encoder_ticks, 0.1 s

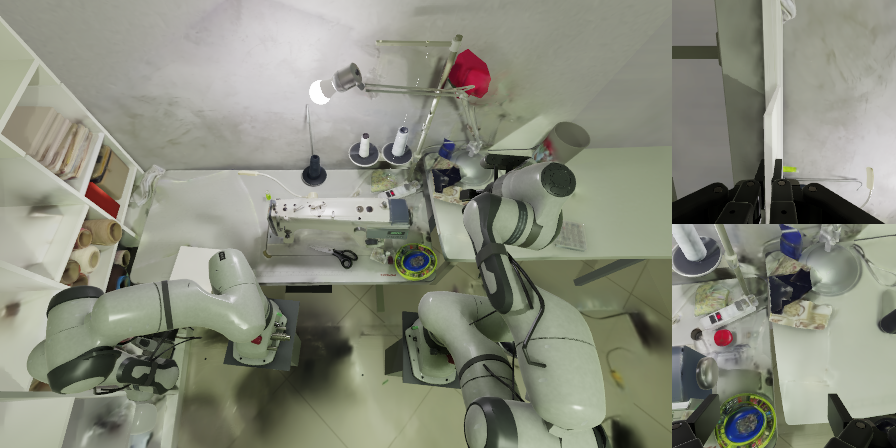R joints -3 -63 -7 -162 -3 125 -9, 344 -357 385, 45 1 -89, 1 -100 0, 88. L joints 119 53 2 -125 -56 88 88, 62 629 8, 100 -4 0, 0 0 100, 7. Camera -197 32 1186, 46 3 -89, 9 -100 1
2014,1335,1963,208,2017,3472,1950,88,3407,2656,2072,628,1406,3052,3054,7

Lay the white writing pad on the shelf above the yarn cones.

2014,1335,1963,208,2017,3472,1950,88,3398,2588,2072,584,1404,3050,3037,0
